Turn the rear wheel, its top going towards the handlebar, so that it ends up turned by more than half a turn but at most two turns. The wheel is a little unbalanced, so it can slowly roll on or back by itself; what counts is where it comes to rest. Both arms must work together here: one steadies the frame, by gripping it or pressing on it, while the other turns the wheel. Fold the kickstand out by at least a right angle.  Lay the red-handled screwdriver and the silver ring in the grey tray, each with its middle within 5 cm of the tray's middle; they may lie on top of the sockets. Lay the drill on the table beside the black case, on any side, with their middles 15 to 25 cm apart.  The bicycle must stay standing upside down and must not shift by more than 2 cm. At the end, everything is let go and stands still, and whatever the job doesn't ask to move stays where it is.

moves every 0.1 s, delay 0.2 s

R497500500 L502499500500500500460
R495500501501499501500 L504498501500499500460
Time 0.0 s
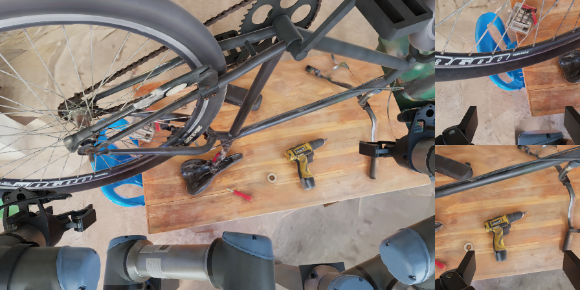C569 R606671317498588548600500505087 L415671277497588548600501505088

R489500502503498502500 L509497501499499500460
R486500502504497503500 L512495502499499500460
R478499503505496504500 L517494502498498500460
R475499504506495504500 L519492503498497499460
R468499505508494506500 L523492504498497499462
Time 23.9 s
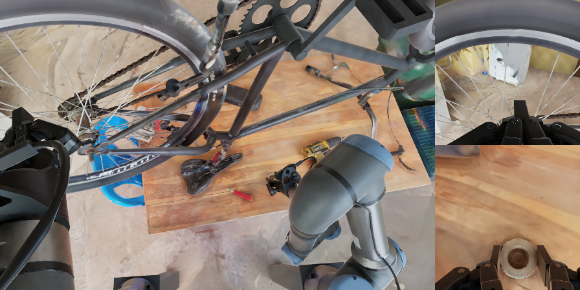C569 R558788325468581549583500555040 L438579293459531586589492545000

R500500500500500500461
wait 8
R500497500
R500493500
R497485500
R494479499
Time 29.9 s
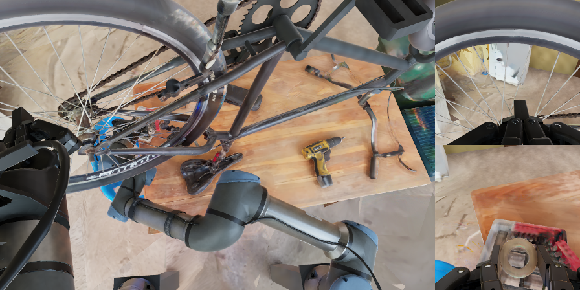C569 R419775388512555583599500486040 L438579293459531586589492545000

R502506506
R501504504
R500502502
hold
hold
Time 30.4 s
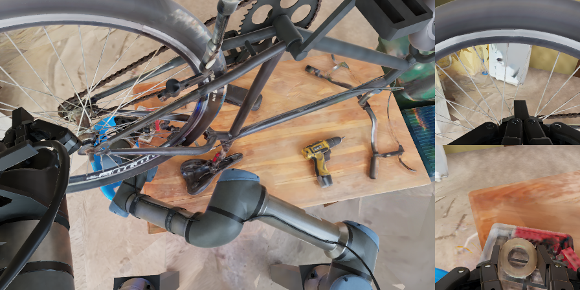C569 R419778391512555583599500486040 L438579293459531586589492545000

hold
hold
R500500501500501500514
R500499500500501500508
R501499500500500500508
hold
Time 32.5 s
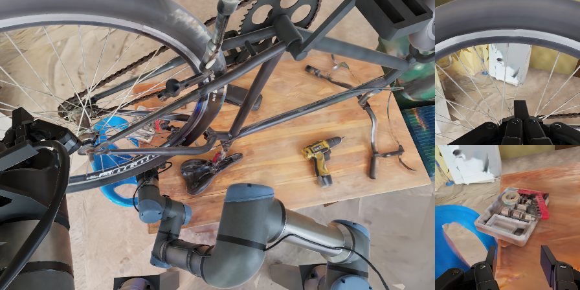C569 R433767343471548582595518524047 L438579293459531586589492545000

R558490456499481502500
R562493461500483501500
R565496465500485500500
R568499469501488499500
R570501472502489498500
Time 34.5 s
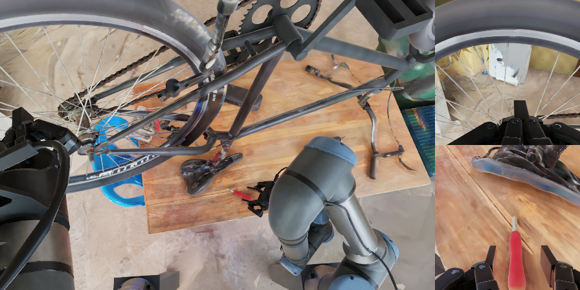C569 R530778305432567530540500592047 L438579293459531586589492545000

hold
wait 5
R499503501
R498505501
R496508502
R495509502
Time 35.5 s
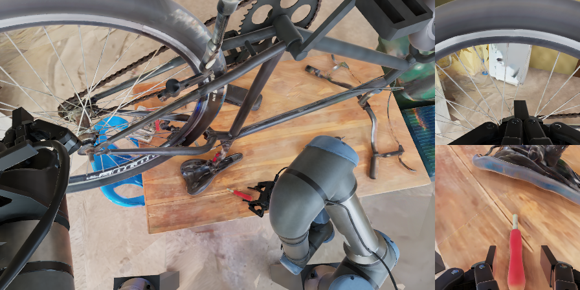C569 R530778305432567530540500592047 L438579293459531586589492545000

R495508502
R496508502500501500500
R496508502
R496508502
R496508502
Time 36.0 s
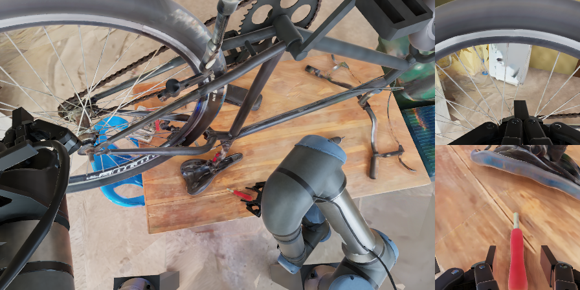C569 R528782305432567530540500591047 L438579293459531586589492545000

R496509502
R497508501
R497507501
R498507501
R498505502
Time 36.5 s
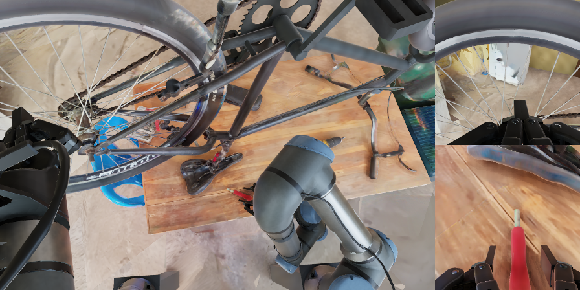C569 R526786306432567530540500591047 L438579293459531586589492545000

R499502501
hold
hold
hold
R500499501500501501460
R500499501500501501460
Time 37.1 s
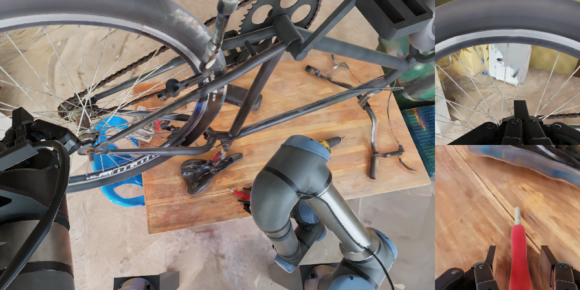C569 R526787306432567530540500591047 L438579293459531586589492545000

R500500500500501500460
R500501500500500499469
R500501500500500500481
R500501500499500500481
R500501500499500500481
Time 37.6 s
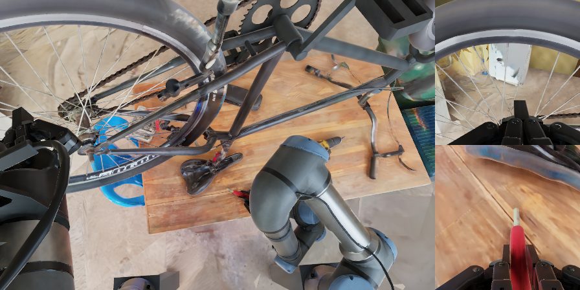C569 R526787306432567531541499591019 L438579293459531586589492545000

hold
hold
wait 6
R501497499
R501494499
R498486500
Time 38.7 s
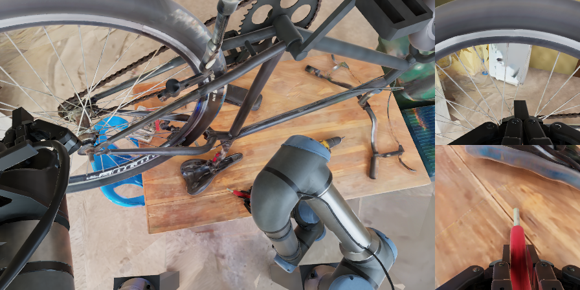C569 R526787306432567530541500591019 L438579293459531586589492545000

R495480501500502500490
R485471502500505501490
R478466502499508501490
R464460503498512502490
R457458504498515501490
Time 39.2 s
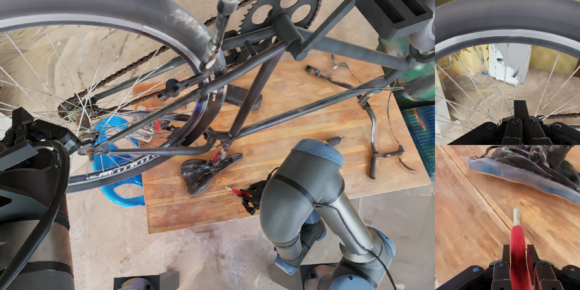C569 R523779306433567533544501590019 L438579293459531586589492545000

R446463507498518502490
R442469511498520502490
R438482516497521503490
R437489519497521503490
R436503523497520502490
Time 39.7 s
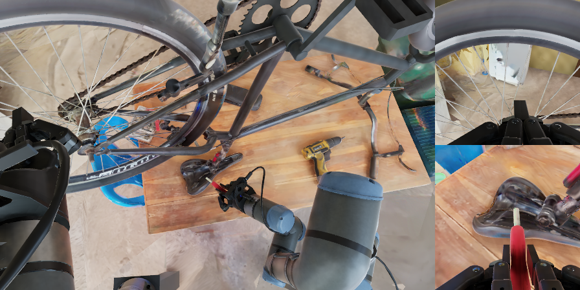C569 R498762310444567548569505572019 L438579293459531586589492545000

R436510525497520502490
R436516528497520502490
R436516529497520502490
R437515531500519500490
R438513533502517499490
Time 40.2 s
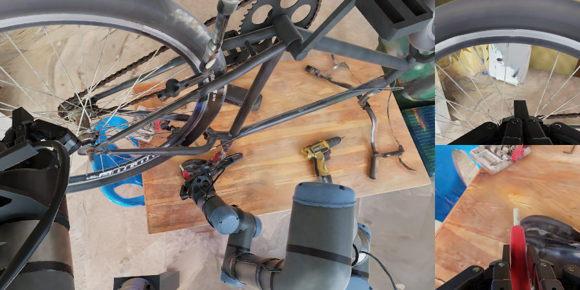C569 R467766321460568561588511546019 L438579293459531586589492545000

R439509536504515497490
R440507538505513496490
R440504541507512494490
R441504542509511493490
R444503542509511493490
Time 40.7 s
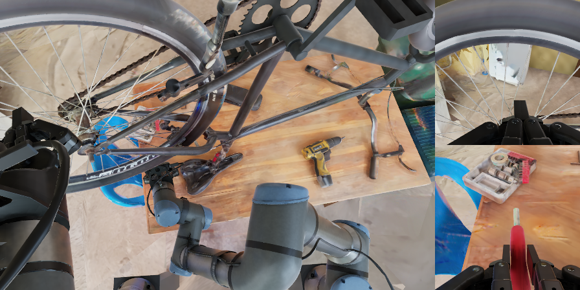C569 R438769337479565573597504525019 L438579293459531586589492545000

R448505543508511494490
R459506543507511497490
R468508543506511500490
R482509537504510503490
R489510532502510504490
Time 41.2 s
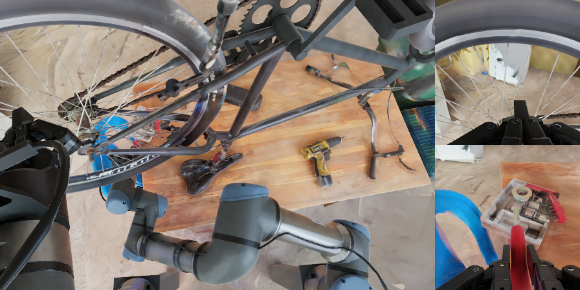C569 R417770354495557582599495509019 L438579293459531586589492545000

R498509522501507503490
R500507516501505503490
R502504507
R501503504
R501502501
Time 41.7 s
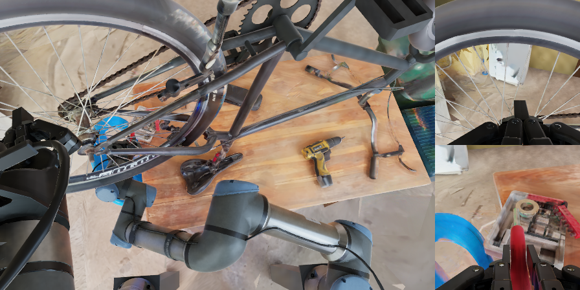C569 R412773365502554584600500498019 L438579293459531586589492545000

R501502501
R501502501
R501502501
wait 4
R502501502
R504501505
R510502511
R514504515
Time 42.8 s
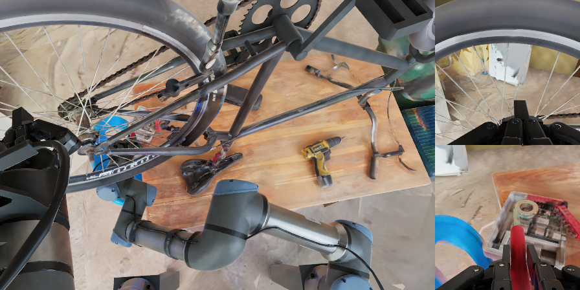C569 R413774366502554584600501497019 L438579293459531586589492545000

R517506519
R517506520
R514507518
R511507515
R505507510
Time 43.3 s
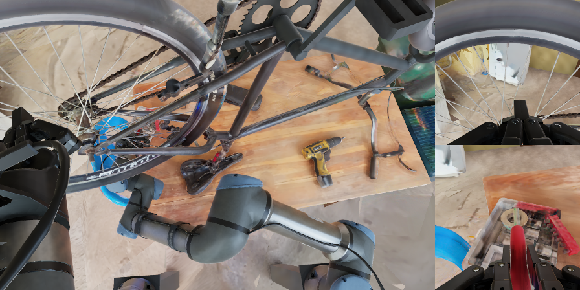C569 R420776375502554584600501497019 L438579293459531586589492545000

R502506507
R500505504
R500504503
R500502501
R500502500
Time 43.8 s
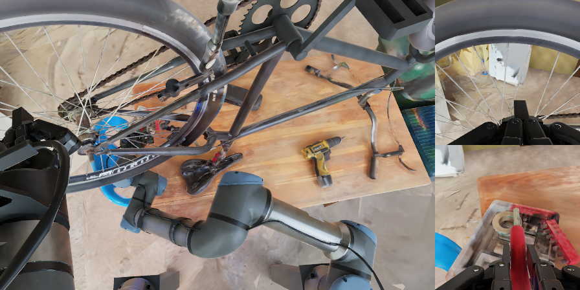C569 R421778378502554584600501497019 L438579293459531586589492545000

hold
hold
R500501500499500499514
R500501500499500499514
R500500500500500500514
R499499500500500501508
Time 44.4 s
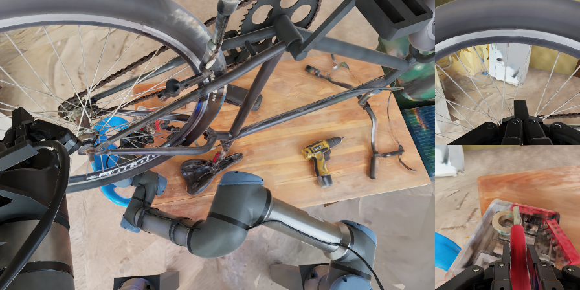C569 R421778378503555584600500497022 L438579293459531586589492545000

R500497499
R499496498
R499489493
R498485488
R497483477
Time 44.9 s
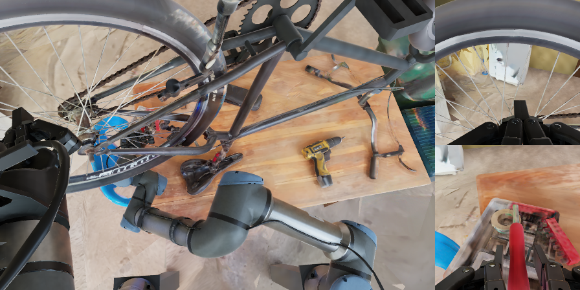C569 R421778377503555583600500497033 L438579293459531586589492545000

R497483470
R497486465
R497489466
R497493475
R498494482
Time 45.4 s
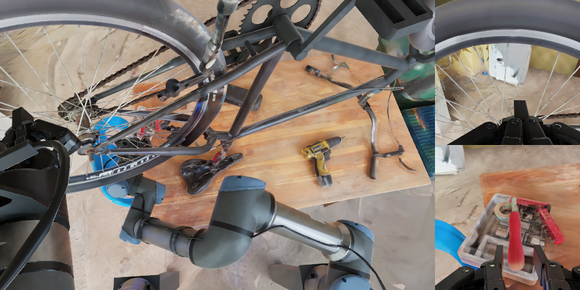C569 R421773366503555583600500497033 L438579293459531586589492545000

R499495492
R499496496
R498496500
R499496500
R499497500
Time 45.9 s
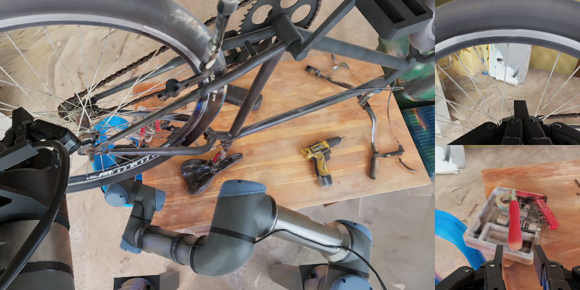C569 R421773360503555583600500497033 L438579293459531586589492545000

R499498500
hold
hold
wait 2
R505501502501502500540
R509501503502505500540
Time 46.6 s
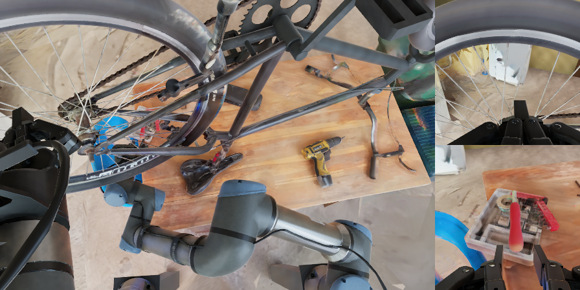C569 R421772360502555584600500497033 L438579293459531586589492545000

R520502508503510501540
R528503511503514501534
R538503516504520502521
R544502518505523503509
R543500514505521504500
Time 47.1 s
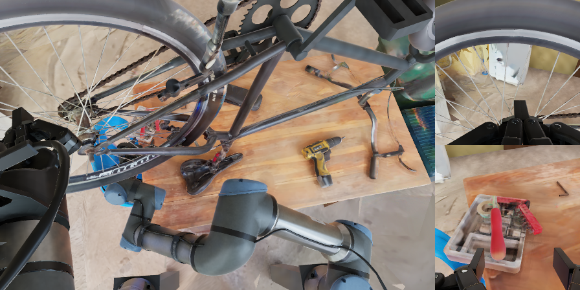C569 R430773364516551584598502480079 L438579293459531586589492545000

R539499508505516504500
R530497497503506504500
R525496491501500504500
R516493479499491504500
R509491472498486504500
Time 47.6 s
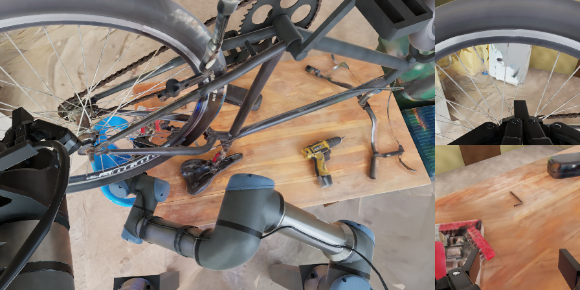C569 R446772366530548583592510461080 L438579293459531586589492545000

R506490466498481504500
R506489464498479504500
R507489460498477505500
R508488457498476505500
R509487453497474506500
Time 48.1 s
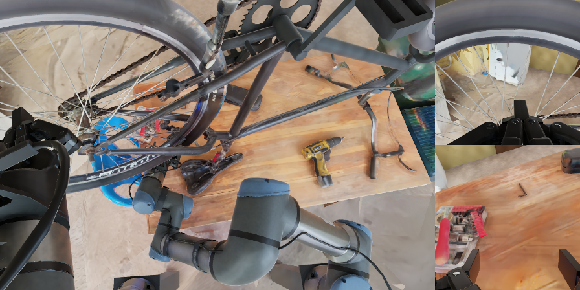C569 R450768351502552585598516488080 L438579293459531586589492545000

R509485449497472506500
R514485448497472505500
R519485449497474504500
R532487456496482501500
R541487462496488500500
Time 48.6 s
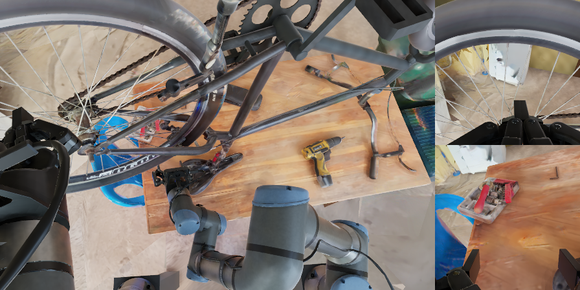C569 R456762331466554577594524525080 L438579293459531586589492545000

R555490472496498496500
R563491478496504494500
R571493484496510492500
R573493486496511492500
R574495489496510491500
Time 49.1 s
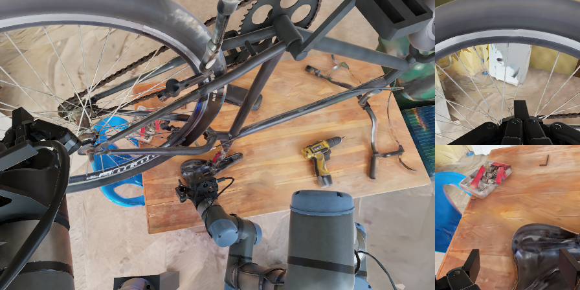C569 R482757316464562570593521530080 L438579293459531586589492545000

R574495490495509492500
R574498494494506493500
R574500497494505494500
R575504501493502494500
R575505503492501495500
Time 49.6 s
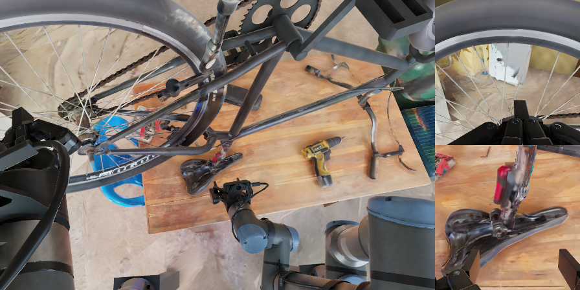C569 R516755314481570568598510517080 L438579293459531586589492545000

R575506505491500495500
R575507505492500495500
R575507506492499495500
R575507506492499496500
R571508507493499496500
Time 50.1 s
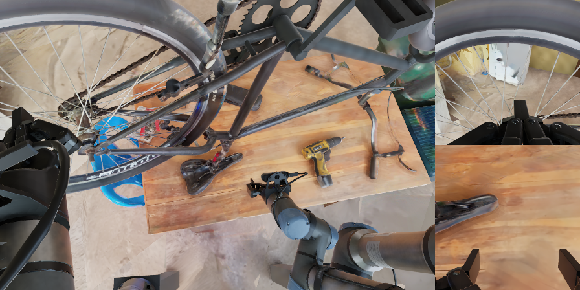C569 R550758317488580559599504515080 L438579293459531586589492545000

R568509507494499497500
R563512508496499497500
R560514509497499498500
R554516511
R552517512
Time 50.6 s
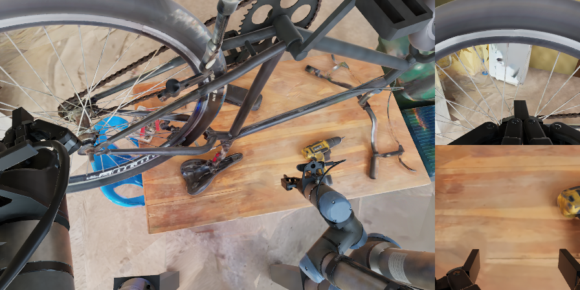C569 R578761321491585553599501516080 L438579293459531586589492545000

R547517513501499500500
R546518513
R539515510
R533513509501499500500
R521508505
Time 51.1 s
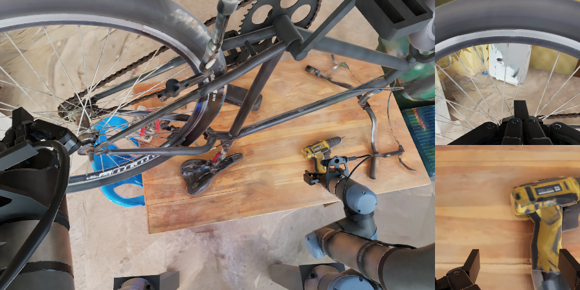C569 R600769327491584553598500518080 L438579293459531586589492545000

R515507504
R507503501
R504502501
hold
hold
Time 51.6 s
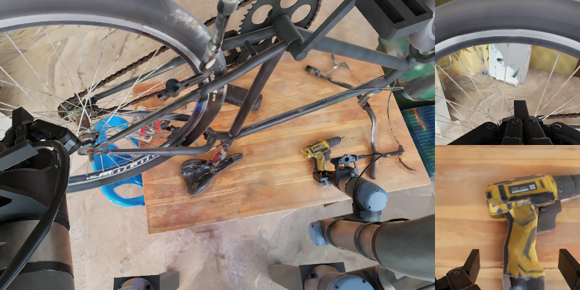C569 R609772330490584554598500518080 L438579293459531586589492545000

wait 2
R501503501
R502505504
R504506506
R504506507500501500500
R504506505
R502508505
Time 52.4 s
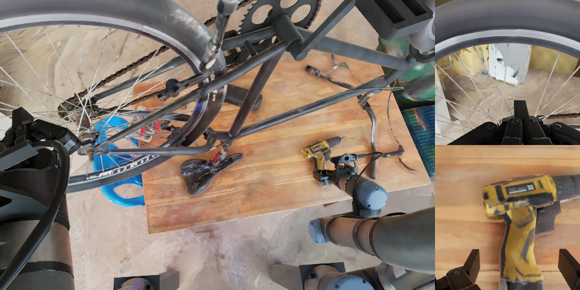C569 R610773331490584553598500518080 L438579293459531586589492545000

R502509504
R500508503
R500508502
R500509502
R500509502
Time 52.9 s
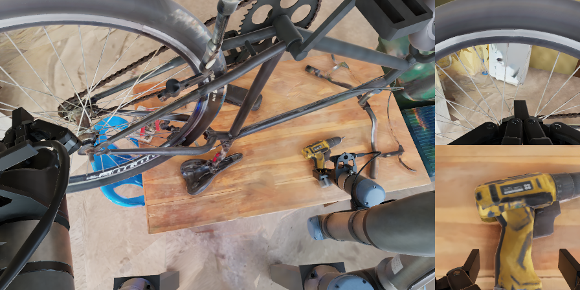C569 R610777333491584553598500518080 L438579293459531586589492545000

R500509501
R500510501
R500510501
R499509501
R499509501
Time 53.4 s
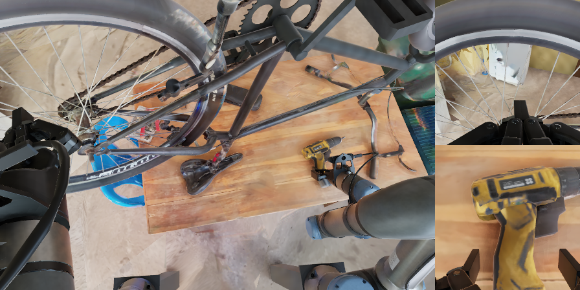C569 R610781334491584553598500518080 L438579293459531586589492545000

R500509501
R500509502
R500508502
R500506501
R500502500
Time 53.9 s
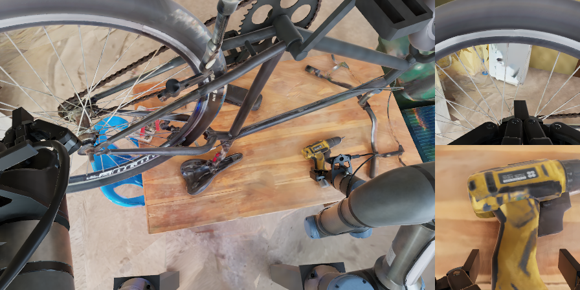C569 R610785334491584553598500518080 L438579293459531586589492545000

hold
hold
hold
R500499499500501500460
R500498499500501500460
R500497499500501500460
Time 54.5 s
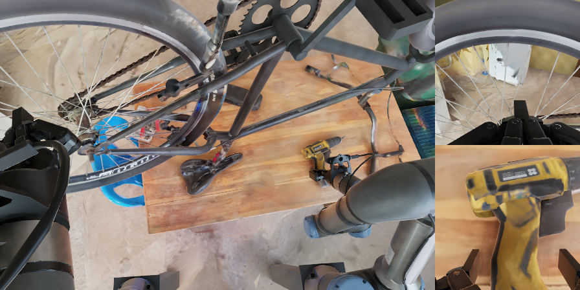C569 R610786335491584553598500517080 L438579293459531586589492545000

R500496500500500500460
R500497500500500500460
R500496500500500500460
R500497500500500500460
R500498501
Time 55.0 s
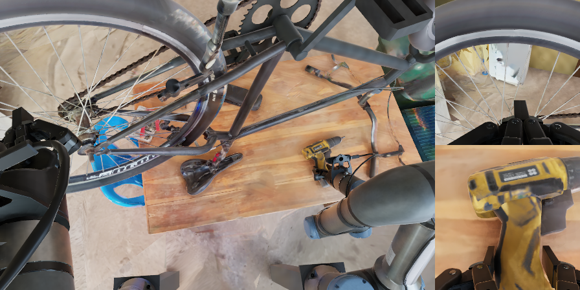C569 R610785334491584553599500517050 L438579293459531586589492545000

hold
hold
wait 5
R500498500502500500490
R500496500504500501490
R500491499508500501490
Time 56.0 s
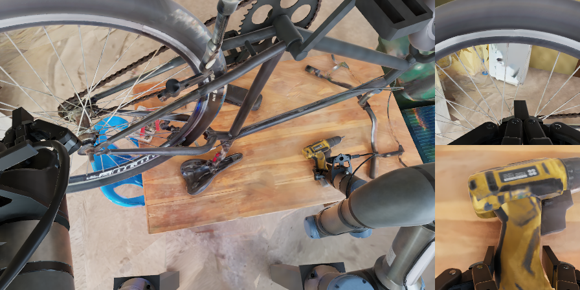C569 R610784335491584554599500517050 L438579293459531586589492545000

R500488499511500502490
R499483500515499502490
R498480501517499503490
R489479502517497503490
R482481503515495503490
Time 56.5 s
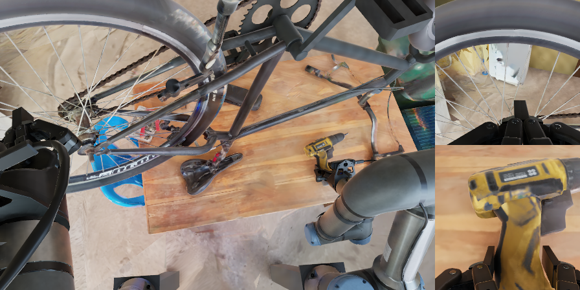C569 R610779335488573567598500517050 L438579293459531586589492545000

R466485506511492502490
R458488508508491501490
R445493511504490501490
R442497512502490500490
R439500513501492500490
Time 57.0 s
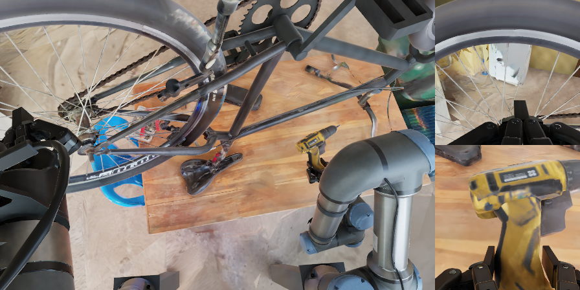C569 R595771338476558578596500529050 L438579293459531586589492545000

R440501513501495500490
R441502513500497501490
R442503513499497500490
R446502514
R448503515500498500490
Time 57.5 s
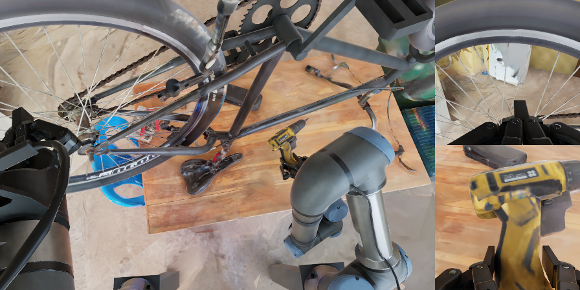C569 R570772342470557576593500537050 L438579293459531586589492545000

R455504520
R460504524
R471505529
R476506530500499500490
R485506529500499500460
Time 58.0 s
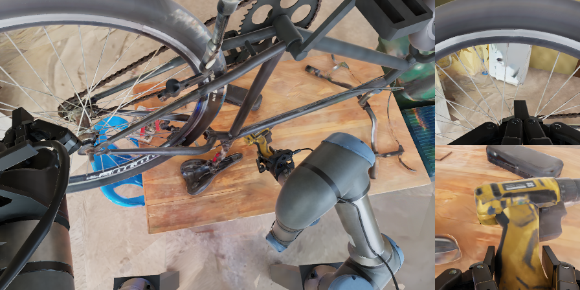C569 R548774351468558575592500539049 L438579293459531586589492545000

R489507524500499499460
R500500500500500500470
R500500500500500500486
R501500498
R498501506
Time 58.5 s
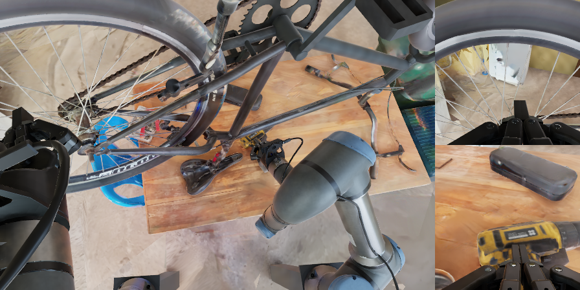C569 R542775359467557575592500540001 L438579293459531586589492545000

R501502499
R501502499
R500502499
hold
R501499497498500499540
R502496496497500499540
R506492489493500497540
